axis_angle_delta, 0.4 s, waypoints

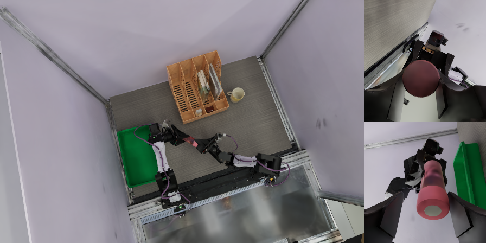R 299 90 191, 88 47 -1, -8 13 -99, 71. L 343 141 179, 4 -91 -42, 38 -38 85, 40. Camera 175 221 1534, 19 -6 -98, -30 -95 0

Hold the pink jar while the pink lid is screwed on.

right position: 0.9 -0.4 -0.5; rotation: -0.32 -0.10 -0.94 18.8; gripper: 7.2
left position: 0.2 1.5 0.3; rotation: -0.01 -0.08 1.00 16.9; gripper: 0.0
